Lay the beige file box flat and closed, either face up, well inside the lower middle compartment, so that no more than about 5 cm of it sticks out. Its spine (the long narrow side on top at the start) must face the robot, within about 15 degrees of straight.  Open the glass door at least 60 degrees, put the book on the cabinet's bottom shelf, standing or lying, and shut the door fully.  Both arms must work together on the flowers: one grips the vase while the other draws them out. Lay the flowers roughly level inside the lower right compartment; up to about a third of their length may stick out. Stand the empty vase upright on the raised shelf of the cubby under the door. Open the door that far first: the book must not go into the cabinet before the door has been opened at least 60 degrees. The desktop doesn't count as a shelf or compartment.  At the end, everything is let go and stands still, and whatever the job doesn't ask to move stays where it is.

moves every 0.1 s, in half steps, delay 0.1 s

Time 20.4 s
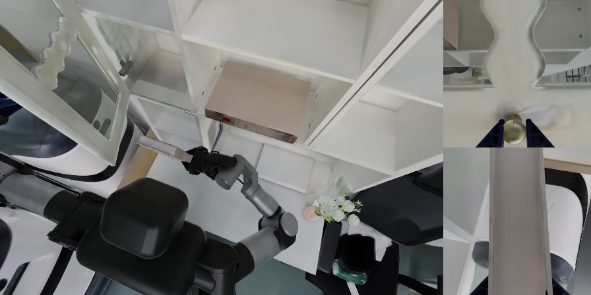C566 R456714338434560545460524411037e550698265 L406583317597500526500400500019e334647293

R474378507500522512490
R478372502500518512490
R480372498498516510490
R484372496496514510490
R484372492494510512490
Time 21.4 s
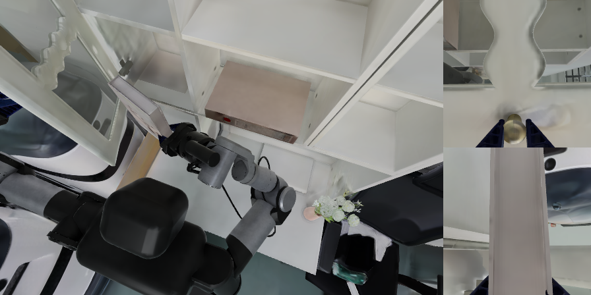C566 R450653338437555555436502424037e540667286 L406583317597500526500400500019e334647293

R496408520494512508490
R498438520496510504490
R498458516498508502490
R498480508
R498492500
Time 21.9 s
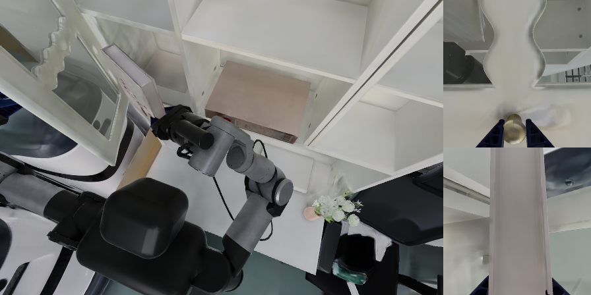C566 R449639342440555558430498429037e535654288 L406583317597500526500400500019e334647293

hold
R498496498
R498496498
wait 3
R498488514500506500490
R499478528498512500490
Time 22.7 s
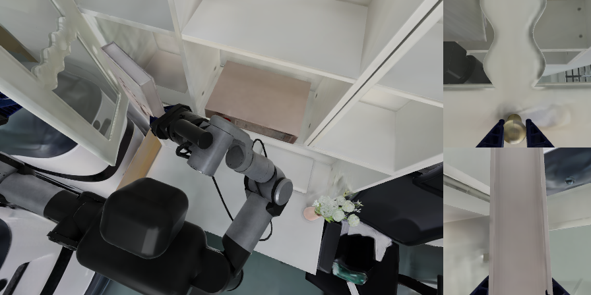C566 R449637344441555560427498431037e531650289 L406583317597500526500400500019e334647293

R495474552496522498490
R494472572496532498490
R496482596496540494490
R500492612496546492490
R504500608496542494490
